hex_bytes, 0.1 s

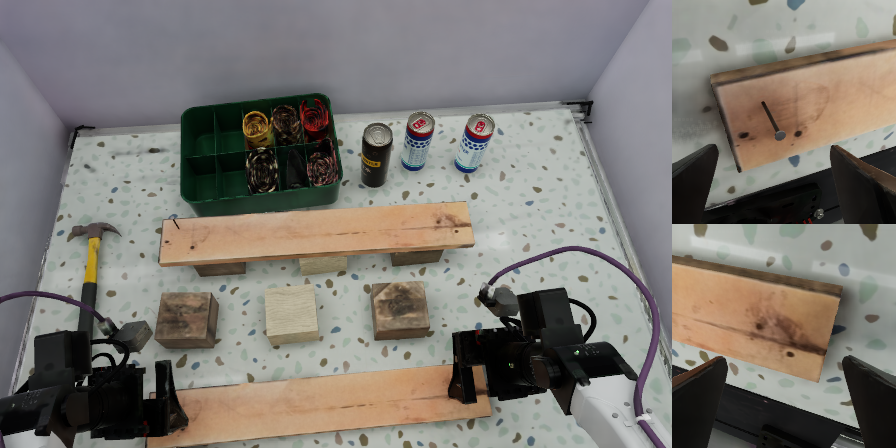R 216 819 148, -35 91 23, 93 32 17, 85. L -283 822 98, 30 92 26, 95 -32 1, 83. Camera 872, -1 88 47, 100 1 0

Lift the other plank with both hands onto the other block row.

7F37F98358008008000257FA80C8348008008000BC
